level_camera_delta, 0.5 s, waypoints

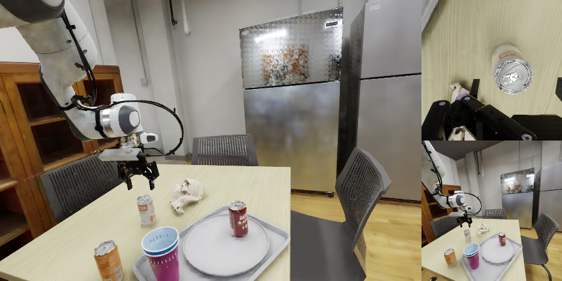R -296 343 729, -1 100 -1, -98 0 21, 86. Camera 490, -3 25 97, 99 11 0

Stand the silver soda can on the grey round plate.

R499560508501500500499
